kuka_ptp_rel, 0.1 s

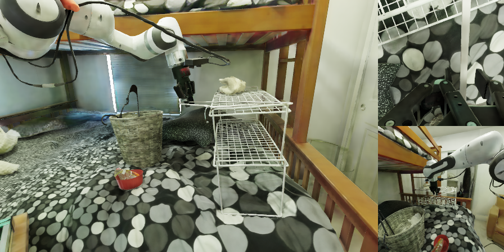R joints 37 40 -29 -64 5 108 -99, 742 198 339, 16 -20 -97, -91 -41 -7, 37. Camera 233 -487 499, 57 77 -30, 80 -60 -2

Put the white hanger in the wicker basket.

PTP_REL {A1 -0.02, A2 0.08, A3 0.00, A4 0.07, A5 0.02, A6 -0.03, A7 -0.01}
GRIP(33.4)
